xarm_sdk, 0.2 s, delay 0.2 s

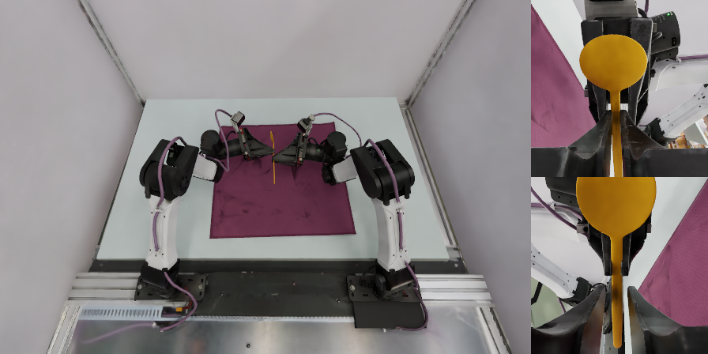R 382 -4 128, 15 99 5, 35 -1 -94, 19. L 408 18 136, 24 -97 8, -35 -1 94, 7. Camera -126 12 855, 51 2 -86, 1 -100 -2
right.set_servo_cartesian([382.5, -3.7, 127.6, -87.1, -20.5, -9.6])
right.set_gripper_position(183)
left.set_servo_cartesian([408.4, 17.6, 136.2, 85.0, -20.1, 15.6])
left.set_gripper_position(63)

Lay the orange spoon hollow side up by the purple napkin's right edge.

right.set_servo_cartesian([382.5, -3.7, 127.6, -87.0, -20.4, -9.7])
right.set_gripper_position(95)
left.set_servo_cartesian([408.4, 17.6, 136.4, 84.9, -20.2, 15.6])
left.set_gripper_position(20)
